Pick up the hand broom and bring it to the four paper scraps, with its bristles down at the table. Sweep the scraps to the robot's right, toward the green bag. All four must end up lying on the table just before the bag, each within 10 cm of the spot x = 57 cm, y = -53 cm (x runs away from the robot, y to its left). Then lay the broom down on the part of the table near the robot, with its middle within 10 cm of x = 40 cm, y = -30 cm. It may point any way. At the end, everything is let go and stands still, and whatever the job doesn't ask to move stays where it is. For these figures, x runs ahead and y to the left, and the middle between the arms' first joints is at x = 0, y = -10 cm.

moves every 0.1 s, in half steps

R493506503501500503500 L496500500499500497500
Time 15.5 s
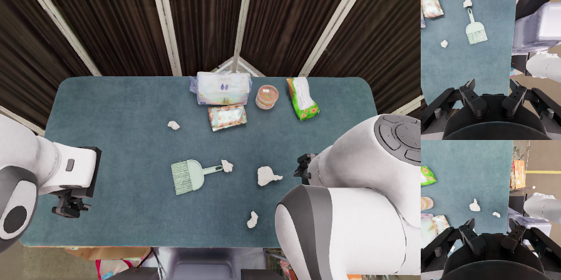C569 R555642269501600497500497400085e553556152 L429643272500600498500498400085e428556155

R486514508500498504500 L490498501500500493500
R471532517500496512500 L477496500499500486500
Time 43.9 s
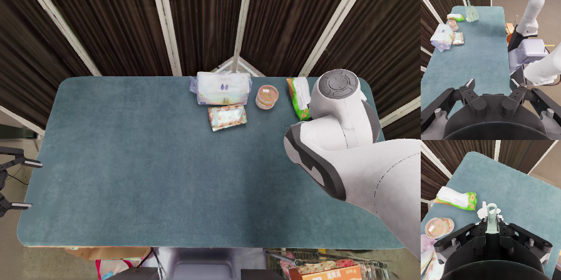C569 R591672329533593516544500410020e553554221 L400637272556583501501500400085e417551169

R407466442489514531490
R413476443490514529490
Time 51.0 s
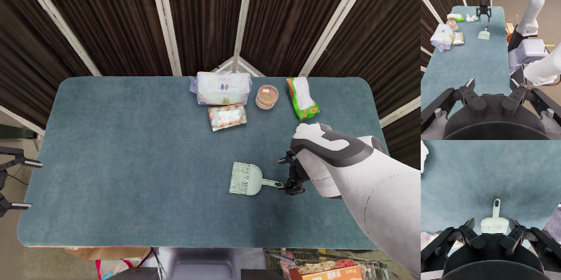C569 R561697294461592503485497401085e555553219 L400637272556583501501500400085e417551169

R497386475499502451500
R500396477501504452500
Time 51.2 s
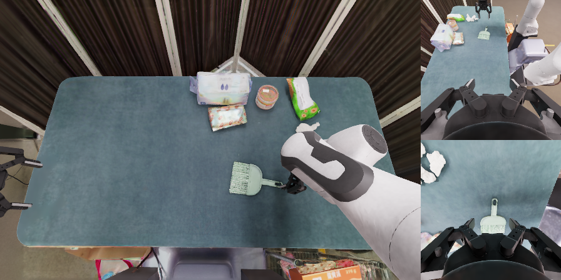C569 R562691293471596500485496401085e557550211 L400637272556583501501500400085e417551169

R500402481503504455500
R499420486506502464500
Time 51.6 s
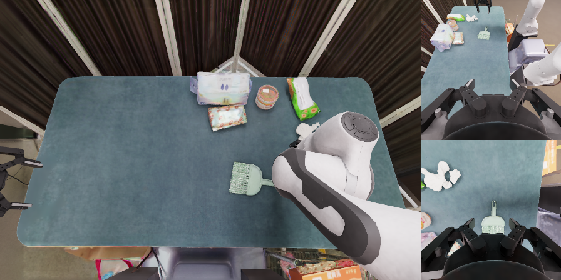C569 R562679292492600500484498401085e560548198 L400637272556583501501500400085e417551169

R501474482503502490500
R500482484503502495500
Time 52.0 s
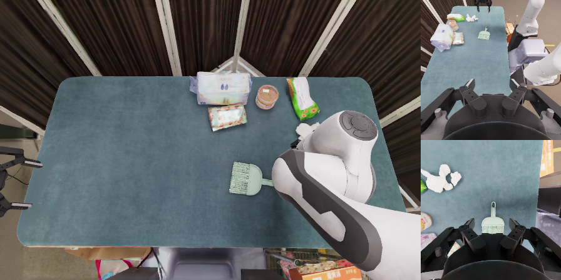C569 R563679292493600499483498401085e560548197 L400637272556583501501500400085e417551169

R498484487
R496484488
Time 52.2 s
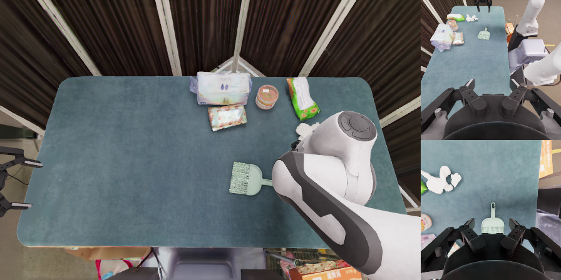C569 R563679291495600499483498401085e560548196 L400637272556583501501500400085e417551169

R495484490
R495488492
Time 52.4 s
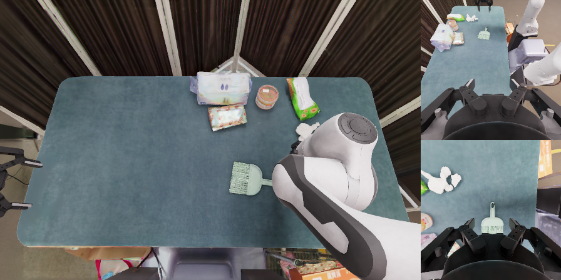C569 R562678291495600500483499401085e561548194 L400637272556583501501500400085e417551169

R498492496
hold
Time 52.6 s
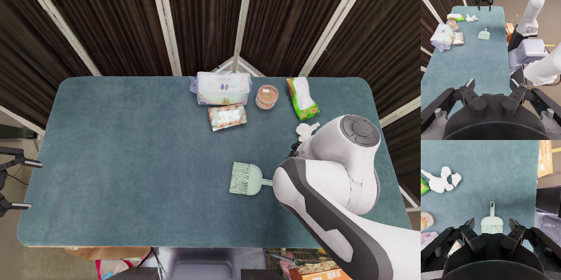C569 R562676290494600501483500401085e562548191 L400637272556583501501500400085e417551169

R502504504
R502506504
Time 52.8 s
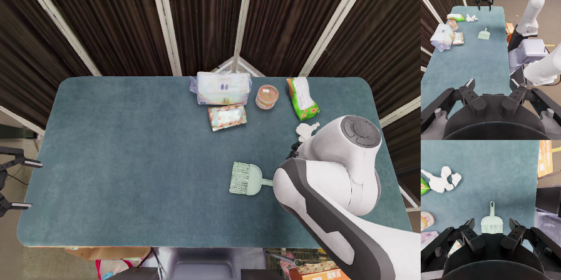C569 R562676290494600502483501401085e562548191 L400637272556583501501500400085e417551169

R504506505
R504506505
R504506505
R502506504
R502506504
R502506504
R502506504
R501504505
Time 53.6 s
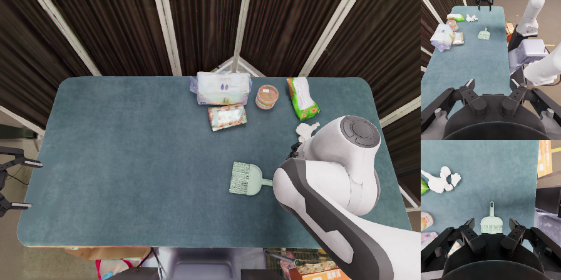C569 R562677289494600501483500401085e562548192 L400637272556583501501500400085e417551169

R503502507
R502500508
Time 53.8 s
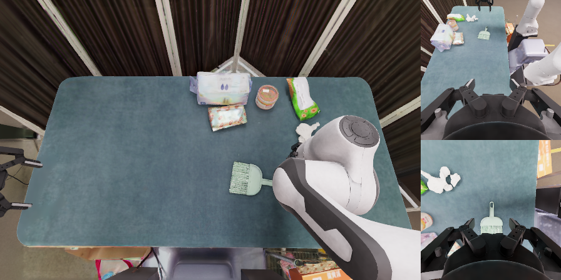C569 R562677290495600501483500401085e562548192 L400637272556583501501500400085e417551169

R500498507
R500498504
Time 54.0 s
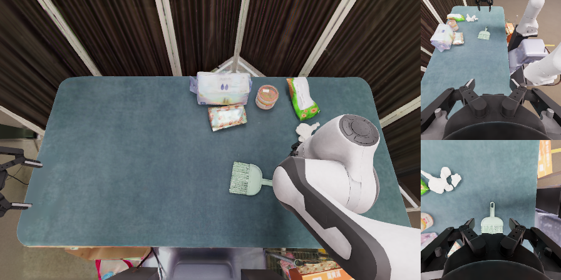C569 R562677290495600501483500401085e561548193 L400637272556583501501500400085e417551169

hold
hold
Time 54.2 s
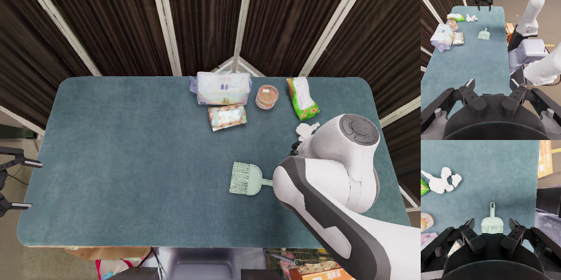C569 R562677290495600501483500401085e561548193 L400637272556583501501500400085e417551169

hold
hold
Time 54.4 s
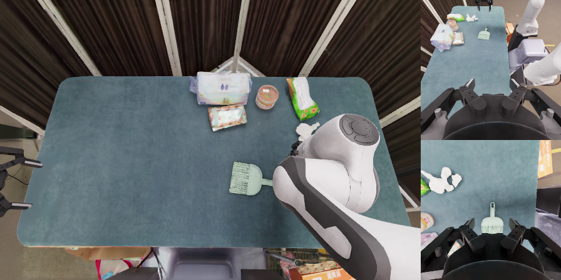C569 R562677290495600501483500401085e561548193 L400637272556583501501500400085e417551169

done
